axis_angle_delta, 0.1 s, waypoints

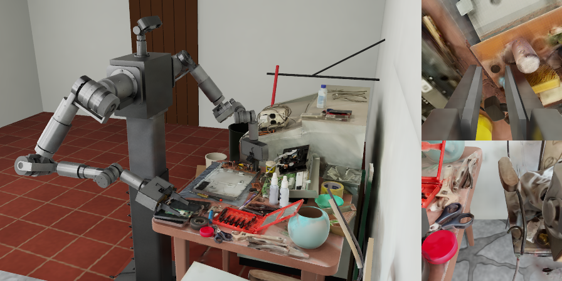R 370 -429 149, 93 -1 -37, -1 -100 1, 80. L 491 257 39, 6 10 -99, -88 48 -1, 13. Camera 938 -1680 917, -32 88 -34, 94 34 0

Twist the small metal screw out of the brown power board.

right position: 0.0 0.0 0.0
left position: -0.4 -0.4 -0.4; rotation: -0.56 0.80 0.20 0.8; gripper: 1.2
